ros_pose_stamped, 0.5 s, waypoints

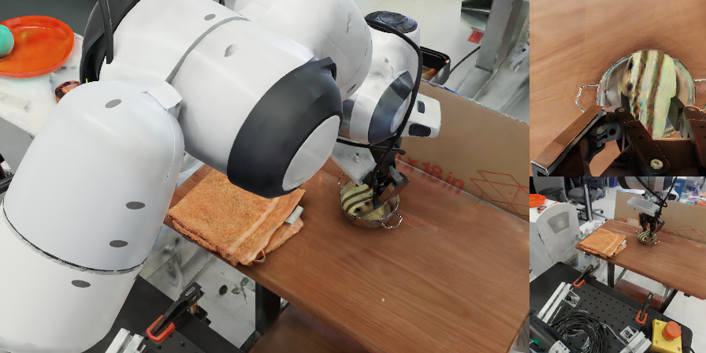R 652 23 41, 0 -1 -100, 30 96 -1, 41. Camera -40 -326 890, 53 44 -73, 64 -77 0
pose: {position: {x: 0.6522, y: 0.0226, z: 0.0408}, orientation: {x: 0.150, y: 0.989, z: -0.003, w: 0.003}}
gripper: {position: 0.0408}

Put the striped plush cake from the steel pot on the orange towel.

pose: {position: {x: 0.6410, y: 0.0376, z: 0.1079}, orientation: {x: 0.149, y: 0.989, z: 0.001, w: -0.001}}
gripper: {position: 0.0012}
